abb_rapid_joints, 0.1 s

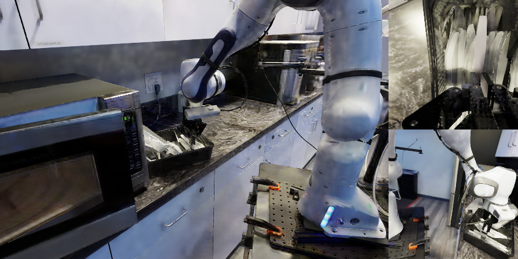R joints -25 15 2 -132 -2 147 26, 487 -207 51, 0 1 -100, 75 66 0, 10. Camera 232 618 497, 26 -87 -41, -96 -28 -1
MoveAbsJ [-24.9,14.8,1.5,-131.9,-1.6,147.2,25.8], vmax, fine, tool0;
g_MoveTo 9.7;

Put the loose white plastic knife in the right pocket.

MoveAbsJ [-24.9,14.2,1.5,-131.9,-2.3,147.0,26.3], vmax, fine, tool0;
g_MoveTo 0.0;
